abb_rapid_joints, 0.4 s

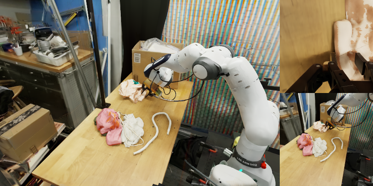R joints -3 37 -16 -101 66 158 13, 724 -229 33, 57 4 -82, 82 6 57, 34. Camera 125 773 784, 46 -71 -54, -84 -54 0
MoveAbsJ [-3.2,37.1,-15.7,-101.0,66.1,158.1,13.5], vmax, fine, tool0;
g_MoveTo 34.0;

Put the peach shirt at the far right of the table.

MoveAbsJ [-3.1,37.1,-15.8,-100.9,66.0,158.1,13.5], vmax, fine, tool0;
g_MoveTo 32.8;
